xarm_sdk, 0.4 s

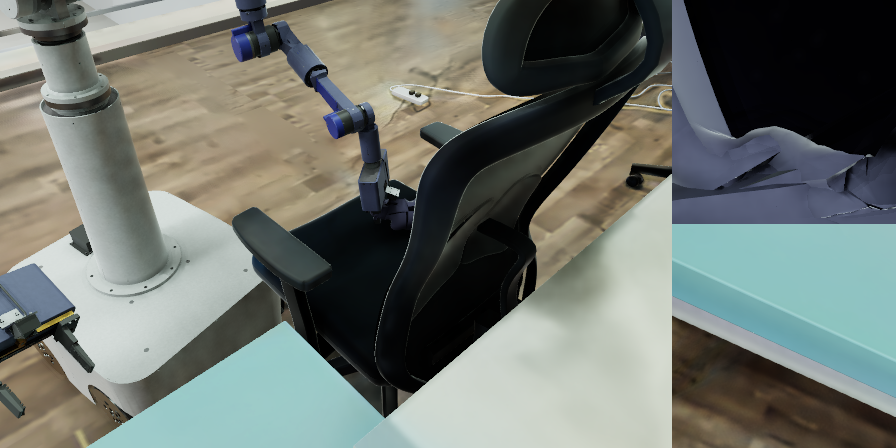R 428 -425 813, 92 -1 -40, 11 -95 28, 82. L 365 403 508, 14 7 -99, 40 -92 -1, 43. Camera 906 -510 1353, -46 62 -64, 80 60 0
right.set_servo_cartesian([428.3, -424.7, 813.0, 144.4, -60.9, 38.7])
right.set_gripper_position(850)
left.set_servo_cartesian([364.6, 403.1, 508.1, -179.5, -9.3, 23.6])
left.set_gripper_position(450)

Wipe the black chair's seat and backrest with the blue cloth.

right.set_servo_cartesian([427.4, -423.8, 811.4, 144.6, -60.9, 38.6])
left.set_servo_cartesian([366.2, 418.3, 508.1, -179.7, -8.4, 19.3])
left.set_gripper_position(308)
